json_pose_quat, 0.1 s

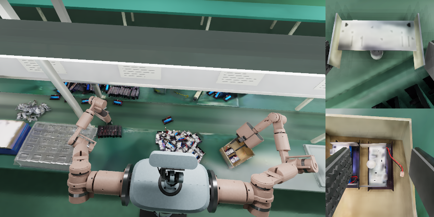R 353 -466 122, -26 43 -86, 87 50 -1, 50. L 535 521 15, 5 -2 -100, -50 -87 -1, 81. Camera -125 34 1286, 54 2 -84, 7 -100 2
{"right": {"position": [0.353, -0.466, 0.122], "rotation": [0.230, -0.486, -0.833, -0.126], "gripper": 0.050}, "left": {"position": [0.535, 0.521, 0.015], "rotation": [0.004, 0.966, -0.257, 0.028], "gripper": 0.081}}

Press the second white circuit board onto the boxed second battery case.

{"right": {"gripper": 0.052}, "left": {"gripper": 0.076}}
